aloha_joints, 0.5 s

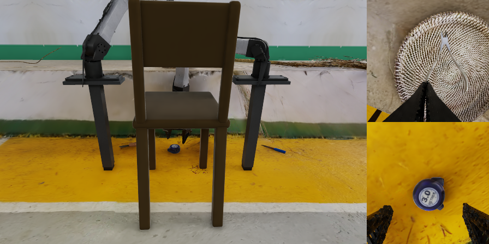R joints 59 175 90 -3 -16 -88, 153 12 66, -22 15 -96, 56 83 0, 94. L joints -36 132 114 -59 -14 -67, 430 60 471, 32 7 -95, 51 -85 11, 4. Camera -830 5 585, 92 -3 -39, -3 -100 1
[-0.632, 2.298, 1.992, -1.035, -0.247, -1.162, 0.04, 1.023, 3.059, 1.563, -0.057, -0.275, -1.533, 1.00]

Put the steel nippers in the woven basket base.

[-0.619, 2.382, 2.115, -1.050, -0.211, -1.090, 0.00, 1.023, 3.060, 1.563, -0.057, -0.275, -1.533, 1.00]
